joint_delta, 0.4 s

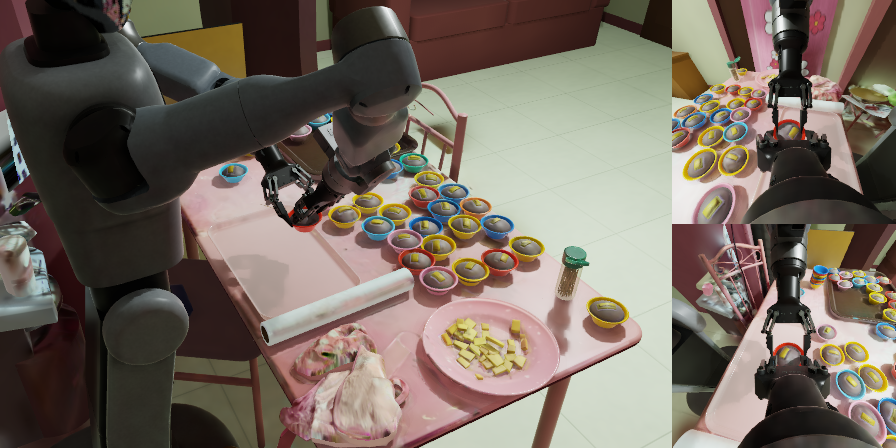R joints -127 -66 69 102 74 0 -28, 378 48 102, -13 59 -80, 97 23 0, 52. L joints 4 -21 50 -117 -50 21 27, 378 49 100, 18 -74 -64, -97 -23 0, 73. Camera -92 -980 869, 38 73 -57, 89 -46 1

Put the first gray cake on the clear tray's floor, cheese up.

R500500500500499501500495 L500500500500500500500498
